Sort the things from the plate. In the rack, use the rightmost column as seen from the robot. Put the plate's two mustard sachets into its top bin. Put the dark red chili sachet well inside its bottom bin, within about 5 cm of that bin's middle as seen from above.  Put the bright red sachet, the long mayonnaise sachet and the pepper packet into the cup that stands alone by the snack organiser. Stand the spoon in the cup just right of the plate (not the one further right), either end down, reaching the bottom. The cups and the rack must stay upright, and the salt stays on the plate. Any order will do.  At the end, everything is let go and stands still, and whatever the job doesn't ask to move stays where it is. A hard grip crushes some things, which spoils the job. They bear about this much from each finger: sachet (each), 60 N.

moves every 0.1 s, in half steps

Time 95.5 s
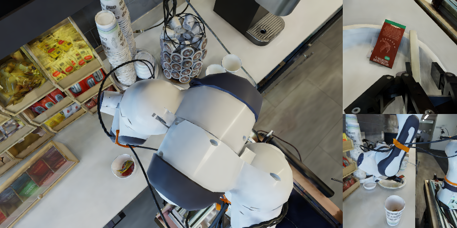C572 R508718311577563499514482403034e513581263

R502506509502500499466
R502500509502500499466
R501498507500500500469
R497496505500500500478
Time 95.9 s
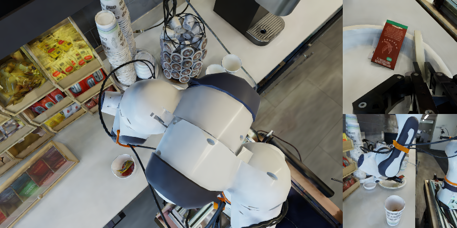C572 R509718312578563500514482403013e512581264

R497498502500500500487
R497498502500500500487
R498498501500500500487
hold
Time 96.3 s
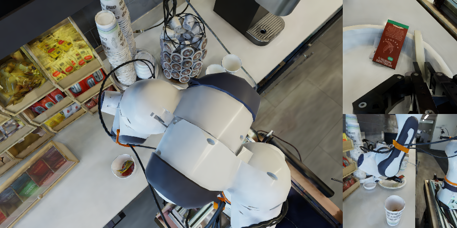C572 R508718312578563500514483402013e512581264

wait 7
R500470500
R500442500
R505394503500500510490
R511352507499502521490
R524328511498506545490
